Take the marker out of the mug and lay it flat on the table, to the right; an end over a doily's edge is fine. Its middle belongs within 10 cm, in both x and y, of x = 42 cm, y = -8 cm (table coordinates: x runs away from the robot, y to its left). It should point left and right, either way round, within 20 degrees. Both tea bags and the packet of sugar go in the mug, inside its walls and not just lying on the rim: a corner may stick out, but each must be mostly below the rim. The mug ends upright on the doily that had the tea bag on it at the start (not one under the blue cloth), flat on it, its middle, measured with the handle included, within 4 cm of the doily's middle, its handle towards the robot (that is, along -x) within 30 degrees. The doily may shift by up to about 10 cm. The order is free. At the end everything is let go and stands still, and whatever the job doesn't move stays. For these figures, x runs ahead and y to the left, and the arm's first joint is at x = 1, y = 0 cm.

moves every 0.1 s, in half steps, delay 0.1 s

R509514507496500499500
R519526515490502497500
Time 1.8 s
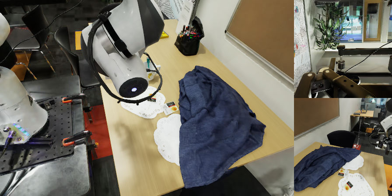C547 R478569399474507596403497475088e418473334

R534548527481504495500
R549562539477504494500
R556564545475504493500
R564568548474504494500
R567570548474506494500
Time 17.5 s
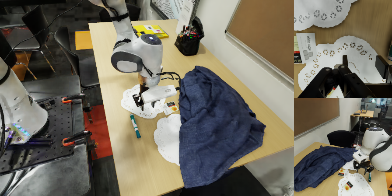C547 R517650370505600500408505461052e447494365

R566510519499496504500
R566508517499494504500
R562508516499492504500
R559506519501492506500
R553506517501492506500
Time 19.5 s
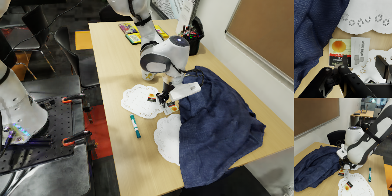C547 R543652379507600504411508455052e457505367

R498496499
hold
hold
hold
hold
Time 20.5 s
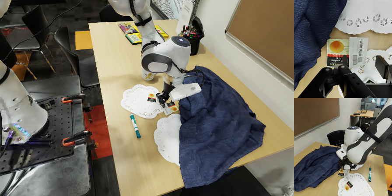C547 R542653379505600503410505456052e457506367

R500536513
R504532514
R507530513
R507528513
R507528513
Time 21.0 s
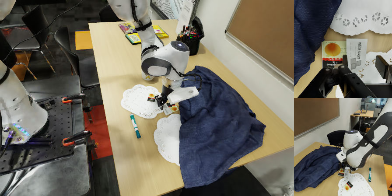C547 R541658379503600501410503457052e459509368

R507528513
R508528512
R510522510504502495500
R510516510504502495500
R511512512505502494500
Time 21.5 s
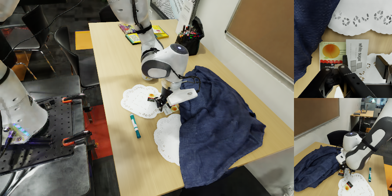C547 R540661379502600501410502456052e460511369

R510508510505502494500
R510508510505502494500
R509508507505502494500
R508508506
R506506502
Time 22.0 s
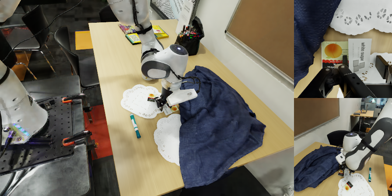C547 R541662380503600502409504458052e461512369

R504504501
hold
hold
hold
hold
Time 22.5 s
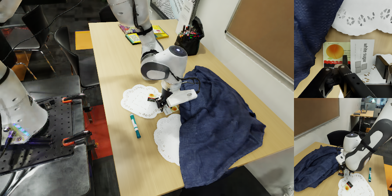C547 R542663380505600503410506458052e461513369

hold
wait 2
R497500500499500502468
R497498500499500502468
R497498500499500502470
R497500500499500502480
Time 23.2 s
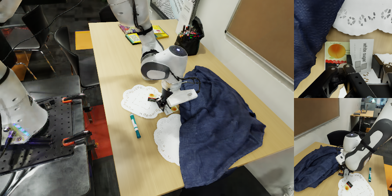C547 R542662381505600503410506457038e461513369

R494500498499500502483
R496500499499500502483
R496500499499500502483
R496500499
R496500499
R496500499
R496500499
R496478499
R496454499
R484428533508502506490
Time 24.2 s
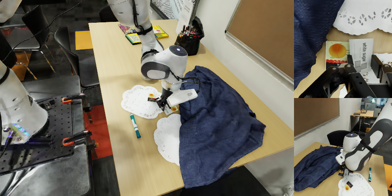C547 R542662381505600503410505457036e461512369

R471408569518502509490
R462410587524504511490
R457422593527506511490
R453436591527506511490
R462456564521504509490
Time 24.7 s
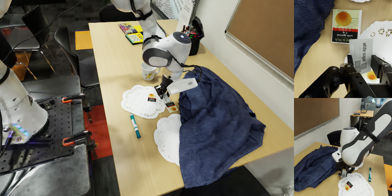C547 R538651394499599513409504458036e457506368

R464460561523504510490
R466458565524504511490
R466452575526504513490
R474456561522502507490
R478452567522502507490
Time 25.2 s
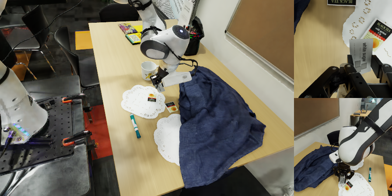C547 R531646408492597524408502461036e455502367

R477452571524502509490
R473450578527502511490
R482456565524502509490
R483456566525502507490
R482454570525502507490
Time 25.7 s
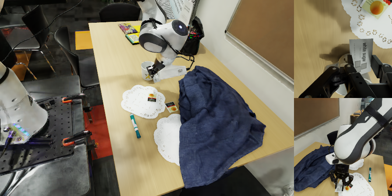C547 R525640421487592536407501463036e453501366

R478450579528502510490
R485456564522502507490
R487456558521502506490
R490460551521502506490
R490462548519502505490
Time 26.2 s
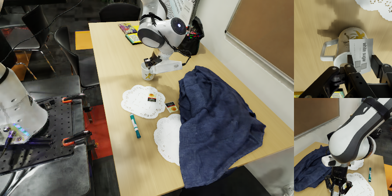C547 R521635434482587547407500464036e453500366

R492464542518500504490
R495466535516500502490
R499470527513500503490
R503472522513500503490
R503474518512502502490
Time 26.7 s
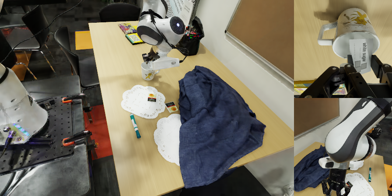C547 R518632442479582553407499465036e453500366

R503476518512502502490
R503478518512500502490
R502478520510500500490
R504480514510500500490
R508482509508500499490
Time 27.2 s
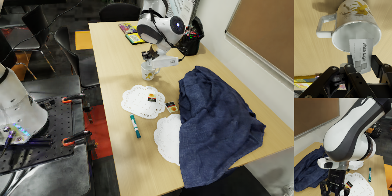C547 R516630445478580555406498465036e453500365

R509484505507500498490
R510486503506500499490
R509486502506502499490
R509486502506502499490
R507488501
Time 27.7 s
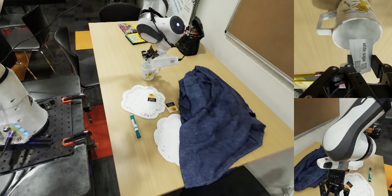C547 R517630446478580556406499465036e453500365

R506490499
R503494500
R500496500
R497496500
hold
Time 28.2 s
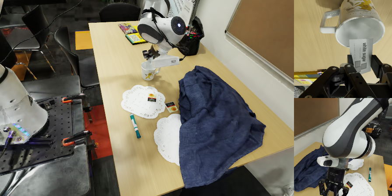C547 R518629446479579558406500466036e454500364

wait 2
R497502498
R497502498
R497502498
R497502498
R497502498
R496520499
R497536500
R499552502
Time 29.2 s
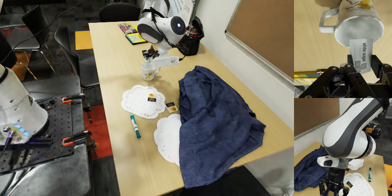C547 R517629446478578558406499466036e454500364

R503562502
R508564503
R515558507
R521544509
R524538511501502493490
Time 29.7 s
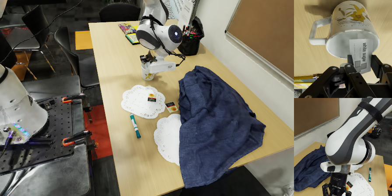C547 R514636445476578558407497465036e456503365

R524534514501502493490
R523536513501502493490
R523538513499502494490
R524538511499502494490
R524536511499502494490
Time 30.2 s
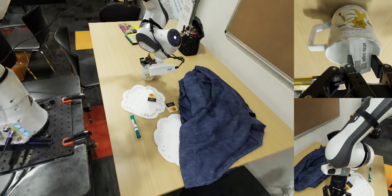C547 R514640445476578558407497464036e457505366

R524530511499502494514
R524524511499502494510
R524520511501502493510
R524518511501502493500
R521520509499502494500
